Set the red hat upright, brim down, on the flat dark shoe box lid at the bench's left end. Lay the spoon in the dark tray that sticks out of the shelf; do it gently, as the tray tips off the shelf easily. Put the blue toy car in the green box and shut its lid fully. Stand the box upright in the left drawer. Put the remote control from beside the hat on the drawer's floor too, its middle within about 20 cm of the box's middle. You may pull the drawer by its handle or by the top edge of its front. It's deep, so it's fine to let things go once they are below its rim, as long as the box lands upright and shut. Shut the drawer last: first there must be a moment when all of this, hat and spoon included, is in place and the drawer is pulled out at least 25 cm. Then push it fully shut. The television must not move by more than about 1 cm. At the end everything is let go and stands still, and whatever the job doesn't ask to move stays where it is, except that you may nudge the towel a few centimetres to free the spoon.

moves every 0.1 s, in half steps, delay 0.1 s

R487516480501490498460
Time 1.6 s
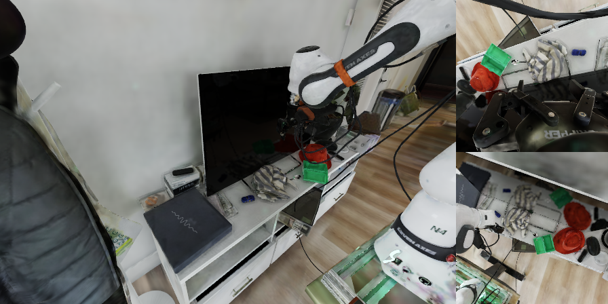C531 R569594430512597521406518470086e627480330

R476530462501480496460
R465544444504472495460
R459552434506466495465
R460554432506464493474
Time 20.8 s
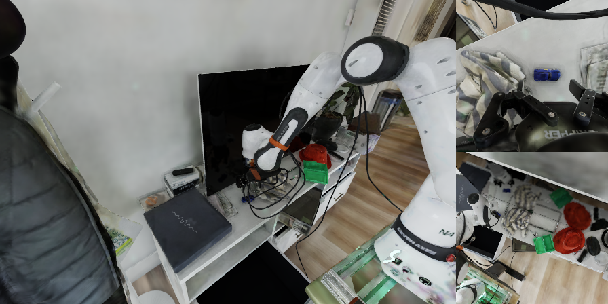C531 R530667423506600501405506469086e589514380

R494506505
R497504503
hold
hold
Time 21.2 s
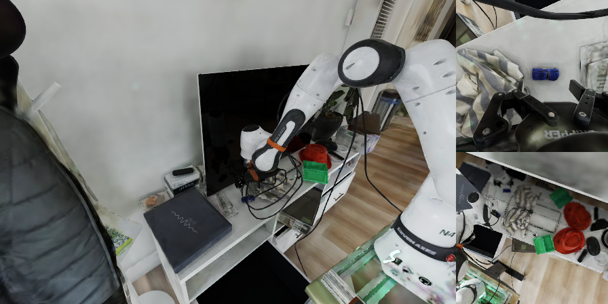C531 R529668424507600502405507469086e588515380

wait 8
R500520500
R498540499
R496542501
R493552504502502501500
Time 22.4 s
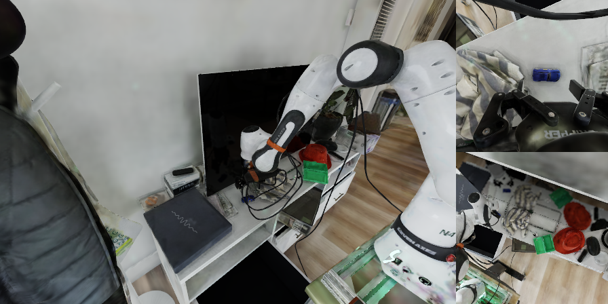C531 R529670423507600501405507469086e588516381

R488554507
R485552508
R485548508
R487542509
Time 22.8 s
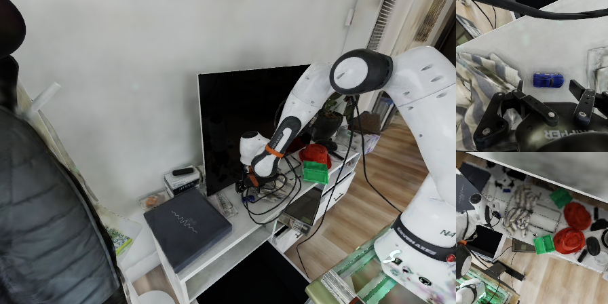C531 R530676423508600500405508469086e585520382

R486536511
R488530511
R489526509
R489524509
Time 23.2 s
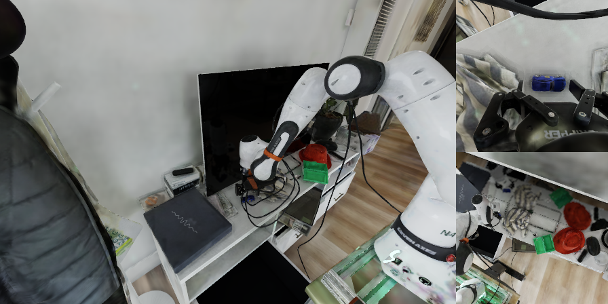C531 R529680423508600500405508469086e584524383

R489526507
R489522507
R489518507
R489514507
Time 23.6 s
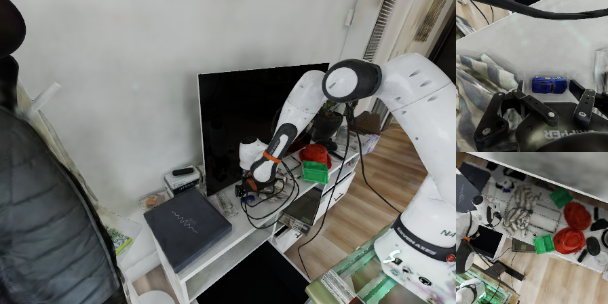C531 R529682423508600500405508470086e583526384

R489510507
R492508506
R494506505502500501460
R498504501502500501460
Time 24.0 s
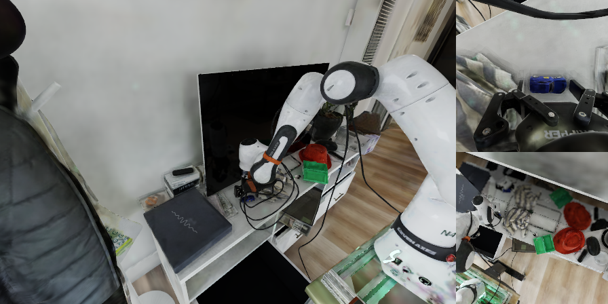C531 R528683424507600501405507470085e582527384

R499500502500500500460
R500498500500500500460
R502498499500500500460
R502498499500500500460
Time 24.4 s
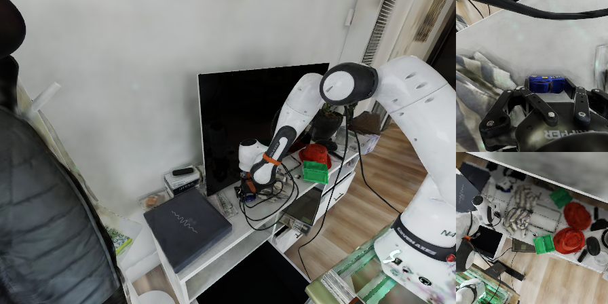C531 R528684424507600502405507470067e582527384

R502498499500500500460
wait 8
R508474502
R513448504
R519420508
R525398507
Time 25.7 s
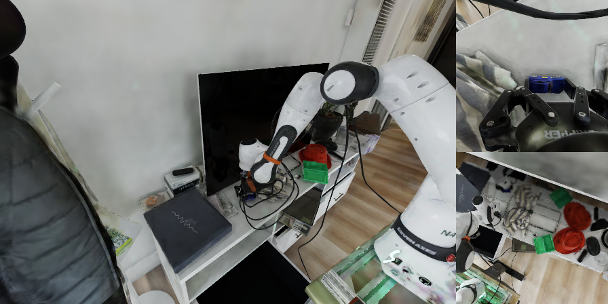C531 R528682425506600503405507471067e583526383

R534388506
R541388502
R549394502494500498490
R558400503492502498490
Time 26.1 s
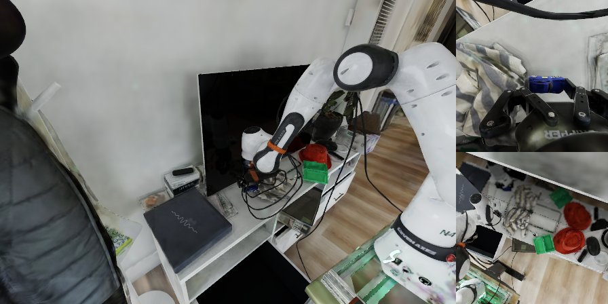C531 R530669429506600505404507472067e588516381

R567414507492504500490
R574424512492506500490
R583440516491510502490
R586452519493512502490
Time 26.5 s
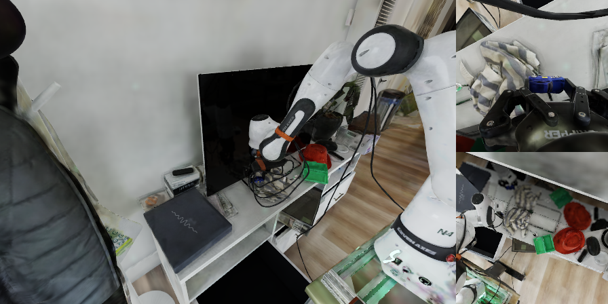C531 R539658433506600505403507475067e596508379

R588466520493512502490
R585476521493512502490
R584484525493512502490
R581486529494514505490
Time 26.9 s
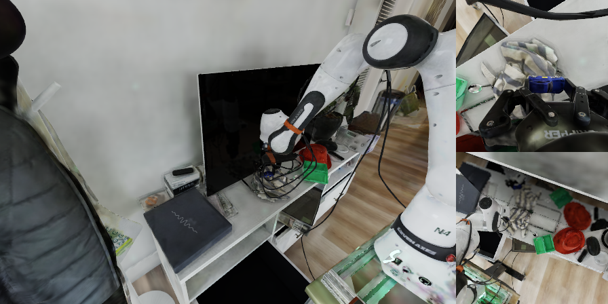C531 R552654439507600503402507483067e602504379

R582488533496514505490
R581488535496514505490
R581488535498514506490
R579488536498514506490
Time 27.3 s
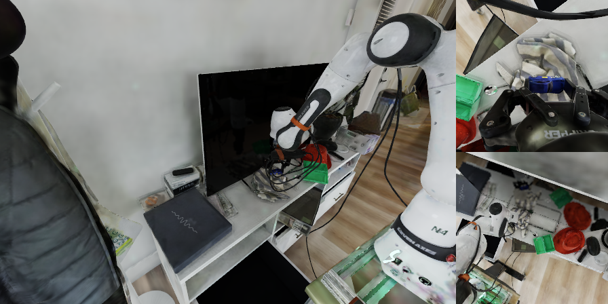C531 R565654445506600502401506492067e608503381

R579488536498514506490
R579490536498514506490
R579490536498514506490
R579490536498514506490
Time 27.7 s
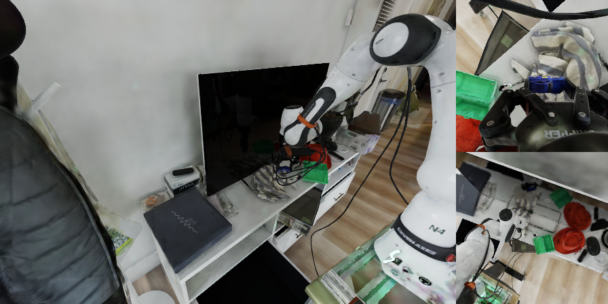C531 R577654451505600502400505501067e612502382

R578490538498512506490
R578490538498512506490
R577490542498514506490
R577490544498514506490
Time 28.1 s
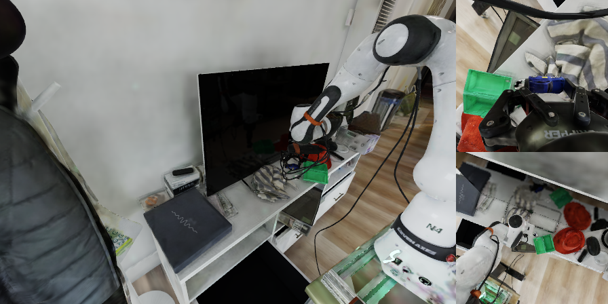C531 R590654457505600501401505509067e617502384

R576492548498514506490
R573494549498514506490
R572496551498514508490
R572500551496514507490
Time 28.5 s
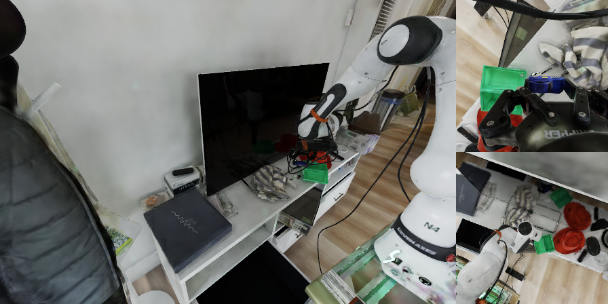C531 R603652463504600502402503518067e622502385

R574506551496512507490
R574510551494512505490
R574516551494510505490
R572522551494508505490
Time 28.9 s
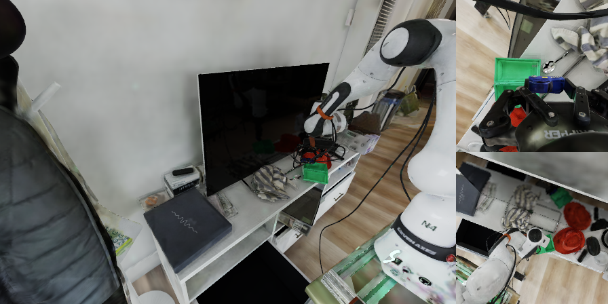C531 R616652470503600502404502526067e627504388

R570528552494506505490
R567532549494504507490
R545528538494502507490
R537528536496500507490
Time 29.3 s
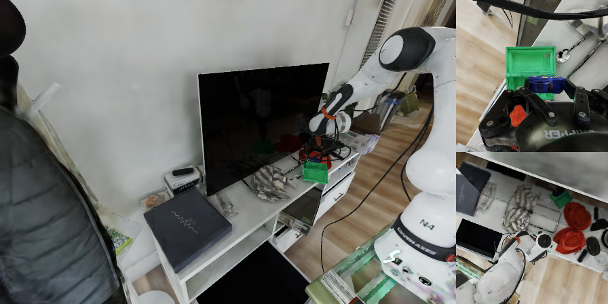C531 R628655475503600502405502531067e631507391

R530528532496498505490
R526526531496498505490
R523524528496498505490
R516518524496498505490
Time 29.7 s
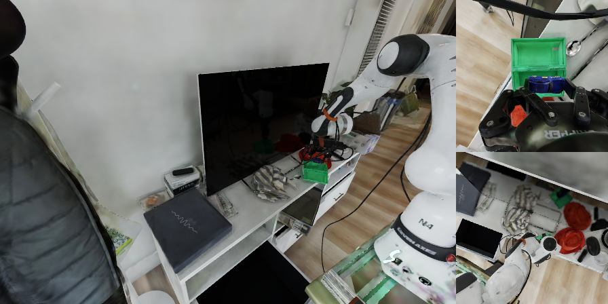C531 R633658479502600502405502532067e634511394

R513516520496498505490
R511514520496498505490
R511514518496498505490
R511514518496498505490
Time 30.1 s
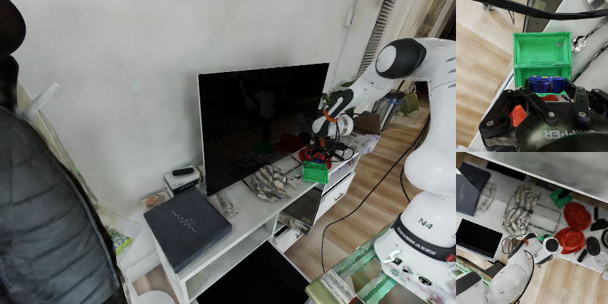C531 R636660481502600502405502532067e635513396

R512514516494498505490
R512514516494496505490
R508512515494496505490
R503510511496498505490
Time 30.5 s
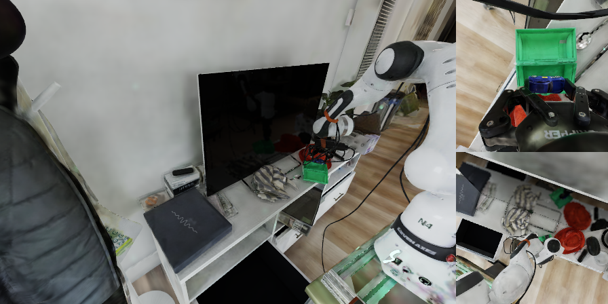C531 R638661482503600502405502532067e636514397

R500506508496498505490
R498504508496498505490
R498504508496498505490
R498504508496498505490
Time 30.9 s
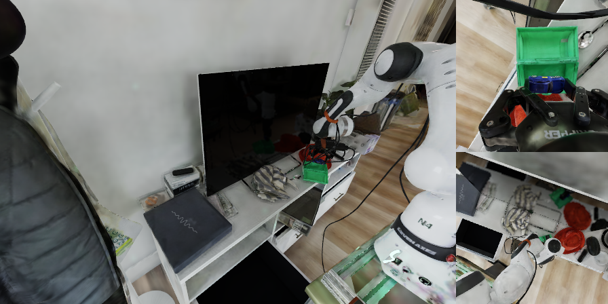C531 R639661482503600502405502532067e636515397

R498504508496498505490
R496504505
R495502503
R494502500
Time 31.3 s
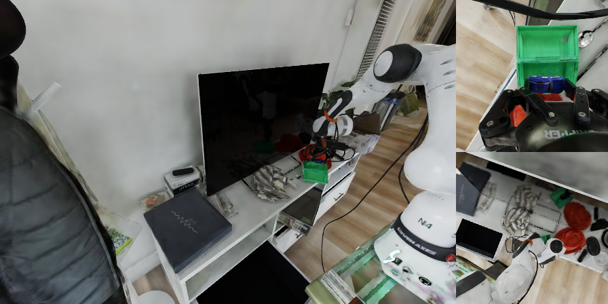C531 R639662483501600500405501531067e637516398

R494500498
hold
hold
hold
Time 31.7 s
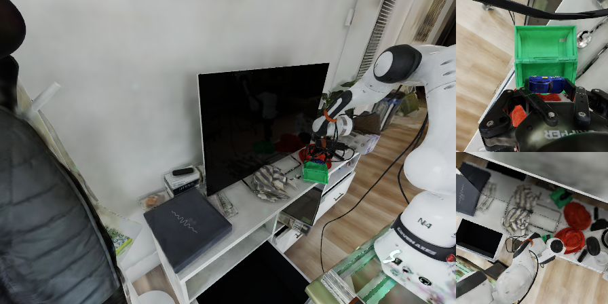C531 R638662484500600500405500531067e637517398

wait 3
R500522500
R498546501
R498566501
R496574507
R496560513
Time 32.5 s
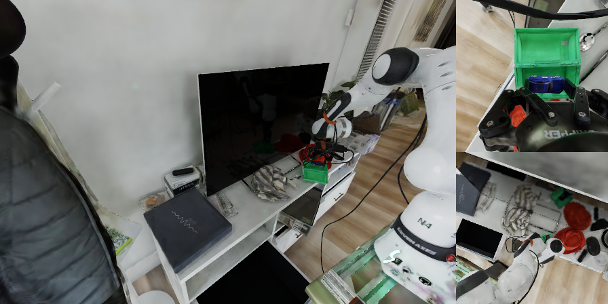C531 R638667482500600498405500531067e637519400

R497552516
R499542518
R499536516
R499530516
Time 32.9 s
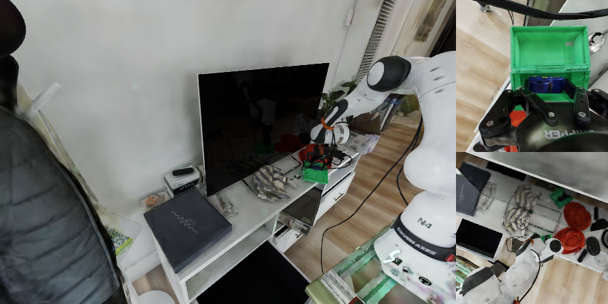C531 R638674482499600498405500531067e638524403

R500526515
R500526515
R500526515
R500526513
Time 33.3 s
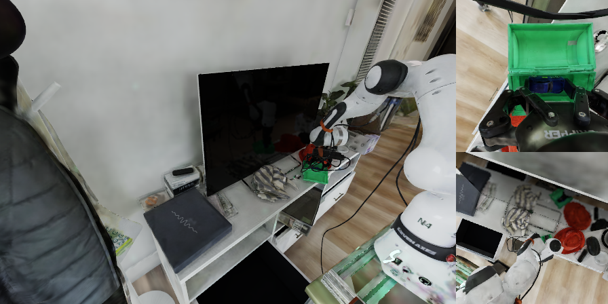C531 R638677482499600498405500531067e638527404

R500526513
R500520513
R500516513
R500510513
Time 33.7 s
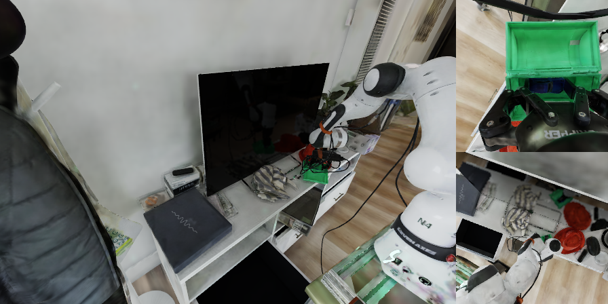C531 R638680482499600498405500531067e638529405

R500506513
R501506511
R499506510
R500506508
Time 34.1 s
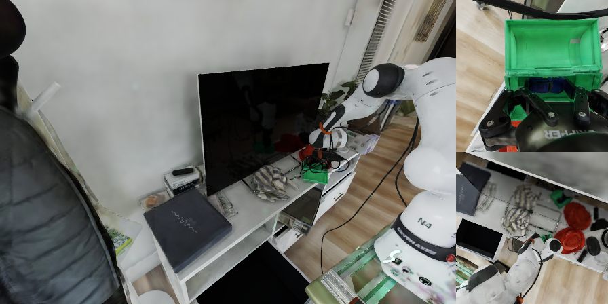C531 R638680483499600499405499531067e638529405

R501506504
R503502503
R506500502
R506498500
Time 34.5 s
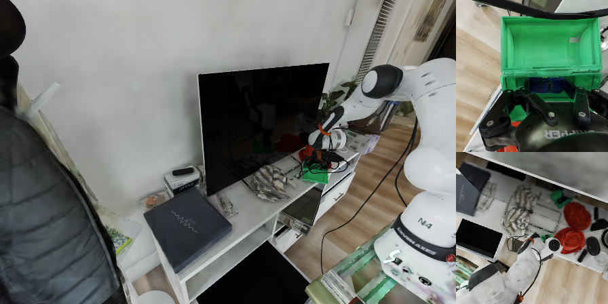C531 R637681484499600500405499531067e637530405

R504498499
hold
hold
R501498498500500500514
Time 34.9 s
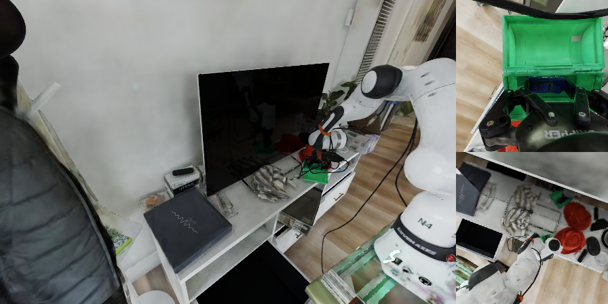C531 R638681484500600500405500531067e637530405

R501498498500500500510
R501498498500500500510
R501498498500500500506
R499498498
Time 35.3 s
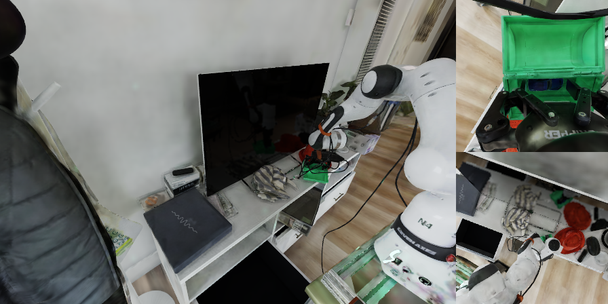C531 R638681484500600500405500531077e637530405

R499498498
R499498498
R499498498
R499500498
R499500498
R501500498
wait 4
R501476498
R501454498
R501432498
R500418494
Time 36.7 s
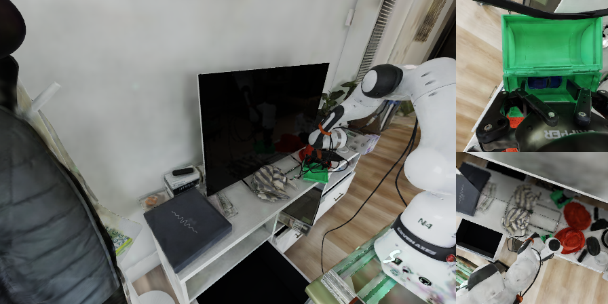C531 R638679485500600501405500531078e637529405

R499416481498488499460
R499420468497478497460
R498440458497462495460
R498456451498452493460
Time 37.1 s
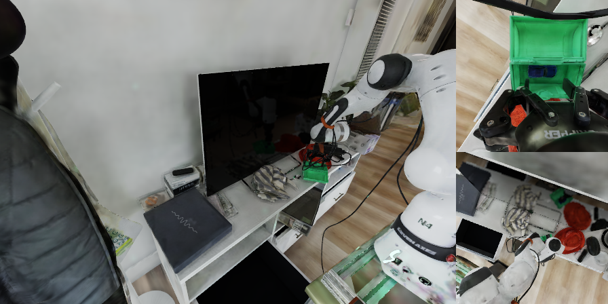C531 R638669485502600503403501526061e636521401

R496472451498448493468
R495482455500444494477
R494488457502444494486
R496490459504442495495
